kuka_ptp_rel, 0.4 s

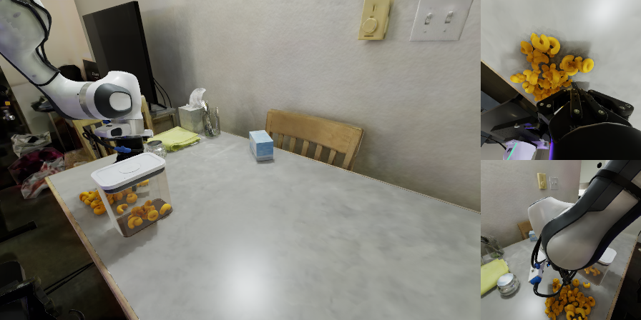R joints 31 38 -3 -108 2 131 150, 498 267 25, -21 -13 -97, 83 -56 -10, 0. Camera 282 -429 440, 63 62 -46, 68 -73 -4

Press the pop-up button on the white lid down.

PTP_REL {A1 2.04, A2 -1.50, A3 -2.94, A4 0.52, A5 1.99, A6 -2.26, A7 -1.87}
